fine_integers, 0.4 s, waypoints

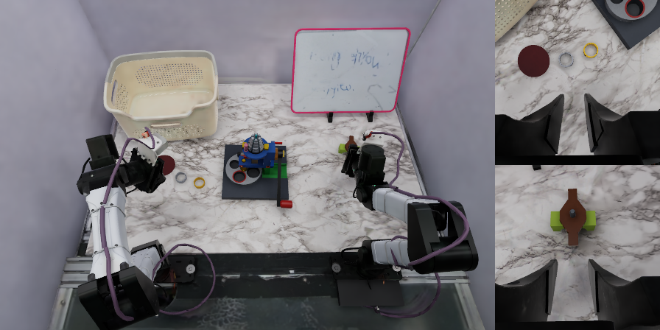R 336 -318 67, 85 -18 -49, -20 -98 0, 42. L 234 298 175, 59 -45 -67, -61 -80 0, 29. Camera -168 55 940, 49 -1 -87, -1 -100 1
33607,-31837,6713,26113,-2628,15301,4157,23445,29819,17492,25163,-8506,11191,2876

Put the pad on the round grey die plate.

37248,-32563,4451,26217,-2727,15156,3304,23428,29826,17509,25162,-8525,11201,2882
